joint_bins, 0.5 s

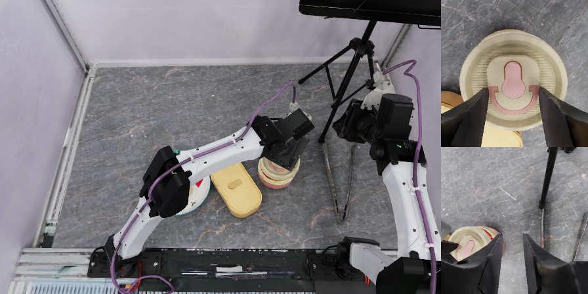R joints -6 62 57 -30 -16 10, 324 -283 226, 81 19 -55, 2 -96 -29, 25. L joints -60 128 118 -51 -12 -23, 282 -134 110, 41 -29 -86, -55 -84 2, 54. Camera -169 7 969, 49 3 -87, 1 -100 -3

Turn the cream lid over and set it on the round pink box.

128 128 128 128 128 128 74 128 129 130 127 127 128 145
